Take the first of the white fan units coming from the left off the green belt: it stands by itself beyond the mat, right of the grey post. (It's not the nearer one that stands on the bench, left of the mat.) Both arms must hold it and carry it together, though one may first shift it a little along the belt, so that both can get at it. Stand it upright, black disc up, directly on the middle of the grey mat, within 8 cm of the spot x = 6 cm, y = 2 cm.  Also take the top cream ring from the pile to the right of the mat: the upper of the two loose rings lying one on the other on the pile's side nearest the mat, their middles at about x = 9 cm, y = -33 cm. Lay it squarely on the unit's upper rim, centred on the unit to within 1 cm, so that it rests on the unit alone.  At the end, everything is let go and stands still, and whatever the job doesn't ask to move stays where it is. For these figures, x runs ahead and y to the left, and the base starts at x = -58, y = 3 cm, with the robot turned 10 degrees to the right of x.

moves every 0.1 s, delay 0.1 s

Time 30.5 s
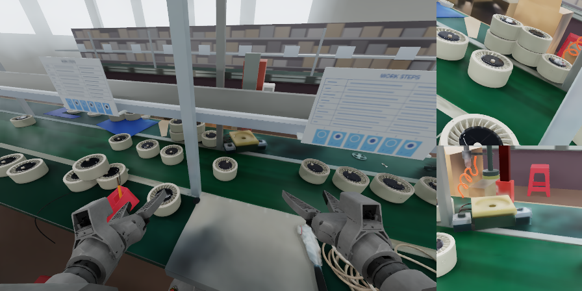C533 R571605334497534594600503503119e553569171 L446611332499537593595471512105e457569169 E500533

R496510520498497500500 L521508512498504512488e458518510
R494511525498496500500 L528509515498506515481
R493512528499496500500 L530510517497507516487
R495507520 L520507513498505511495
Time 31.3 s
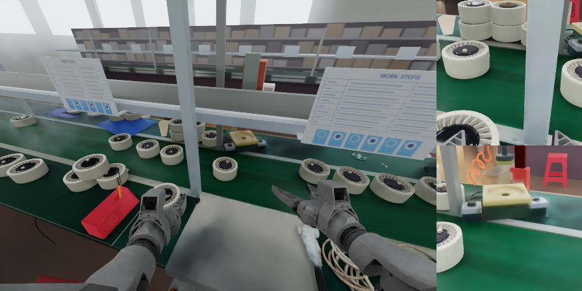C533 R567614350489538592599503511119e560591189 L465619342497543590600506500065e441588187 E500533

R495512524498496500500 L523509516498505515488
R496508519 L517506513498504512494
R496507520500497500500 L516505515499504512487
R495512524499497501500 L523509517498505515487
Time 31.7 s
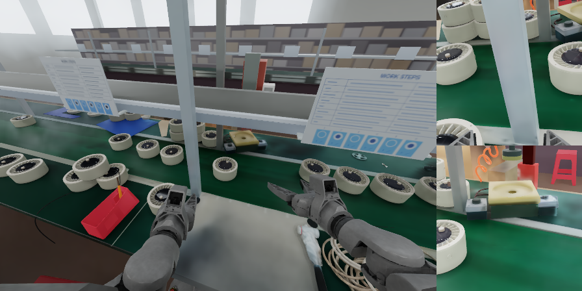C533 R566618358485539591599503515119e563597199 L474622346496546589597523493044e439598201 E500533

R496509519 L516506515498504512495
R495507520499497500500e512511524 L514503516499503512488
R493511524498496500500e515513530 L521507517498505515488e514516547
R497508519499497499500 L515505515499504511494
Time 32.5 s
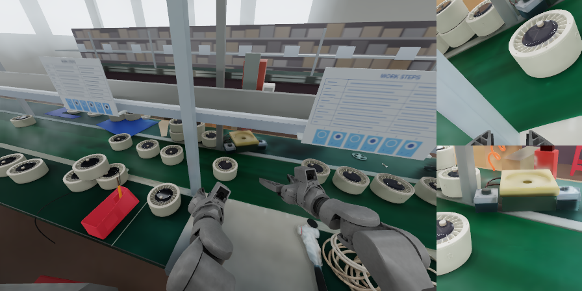C533 R562627375478543588597504522119e570606219 L491630357491550586581554478025e449608232 E500533

R493513528499496501500 L509510526498505515500
R495508522 L509508519498504510500
R496506523500498500500 L505507522498503509500e513499521
R493511529499496500500 L501510529497504513500e512498530
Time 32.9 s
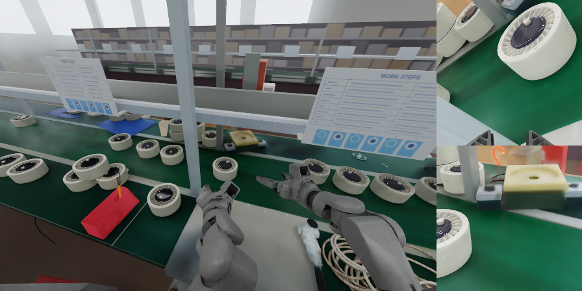C533 R560632383475545586597506526119e572607228 L493634364487550585570566472025e454608242 E500533

R496507524499497500500 L504508524498504510500
R496506525500497500500 L502506526499504511500
R493512529499496500500 L502508531498505514500
R496507524 L498505526499503511500e508496519
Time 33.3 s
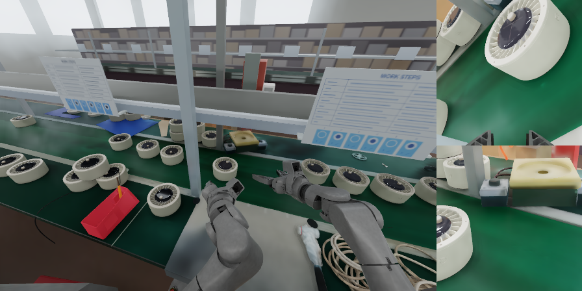C533 R558639393470547583595507530119e573608238 L495640375484552584555575464025e457607252 E500533

R497506526500498499500 L499505526499504511500e511496515
R494511531499497500500 L505512528497506514500
R497507525 L502507524498504511500
R498505524500497499500 L502503525499504510500e512494514
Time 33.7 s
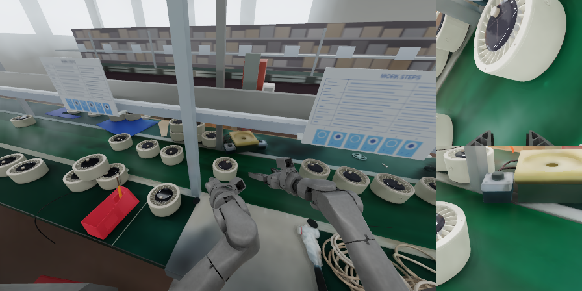C533 R556643403468548582594507533119e574607249 L495644384481552583540582458025e460605261 E500533

R496508525500497499500 L502505526499504511500e515494511
R499506525500498500500 L506509522498504510500
R499502516 L503503515499502506500
R499501513500498500500 L501500514500502505500
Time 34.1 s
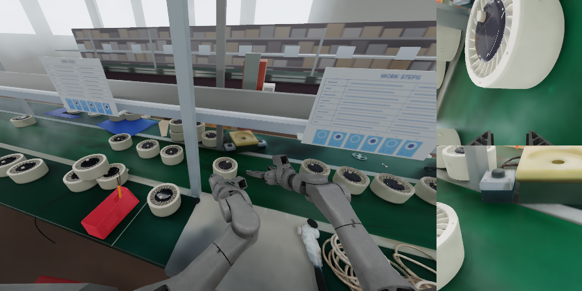C532 R553646419466549580593508535119e572606266 L494647400478551583526585454025e461602275 E500533

R497503513 L501501514500502506500e508497505
R499502513 L501501514500502506500e509497504
R499501511500499499500 L504502510499502504500
R498501509 L501499510500502503500
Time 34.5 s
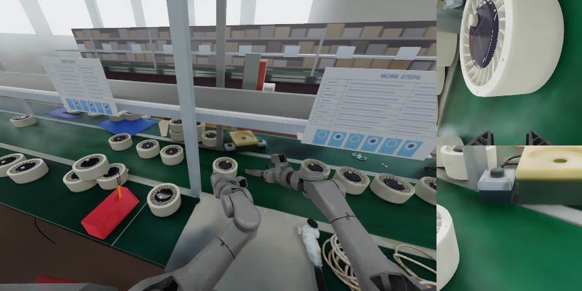C532 R552648423464549579593508537119e572604270 L495649405477551583519586452025e463601278 E500533

R499500508 L499498509500501503500
R499500506 L498499507
R498500506500499500500 L499499507500501502500
R498500506 L499499507500501503500
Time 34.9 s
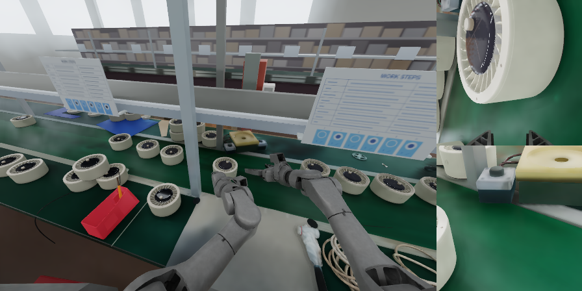C532 R552649425464550579593508537119e572604273 L495649407477551583515586452025e464600280 E500533

R499500507 L499500507500501503500
R500500505 L500498506
R499498503 L501497504
R499498502 L500497503
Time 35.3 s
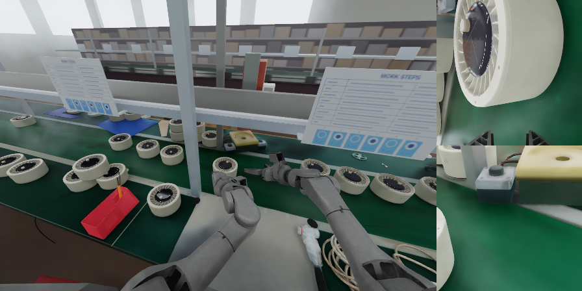C533 R553650418463550579592508538119e574604266 L496650399476551583513586451025e466599272 E500533

R499498501 L500496503
L500496503
L500497503
L500498502
hold
